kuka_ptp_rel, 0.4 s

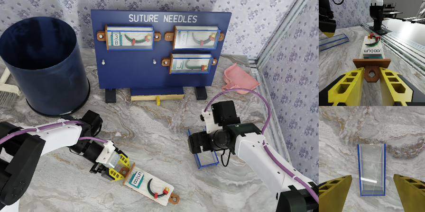R joints 8 88 55 -38 -1 -3, 321 -256 64, 31 5 -95, 19 -98 1, 85. L joints -28 118 66 -44 70 97, 225 20 57, -45 -83 -34, -88 48 0, 28. Camera -1 2 841, 51 -11 -85, -4 -99 11

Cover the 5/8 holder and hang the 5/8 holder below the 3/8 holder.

R: PTP_REL {A1 -0.08, A2 2.00, A3 -3.90, A4 5.54, A5 -0.09, A6 -0.48}
R: GRIP(85.4)
L: GRIP(13.6)
